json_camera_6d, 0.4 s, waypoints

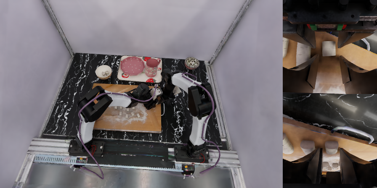R 115 40 1012, -16 54 83, 36 81 -46, 44. L 82 60 1008, 74 8 66, 35 80 -49, 45. Camera 934, 2 -51 -86
{"right": {"position": [0.115, 0.040, 1.012], "rotation": [0.918, -0.223, 0.328, 0.361, 0.812, -0.459], "gripper": 0.044}, "left": {"position": [0.082, 0.060, 1.008], "rotation": [0.569, -0.596, -0.566, 0.350, 0.799, -0.489], "gripper": 0.045}}

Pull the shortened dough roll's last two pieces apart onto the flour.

{"right": {"position": [0.117, 0.051, 1.020], "rotation": [0.919, -0.219, 0.327, 0.362, 0.798, -0.483], "gripper": 0.045}, "left": {"position": [0.090, 0.056, 1.009], "rotation": [0.558, -0.582, -0.591, 0.349, 0.811, -0.469], "gripper": 0.045}}
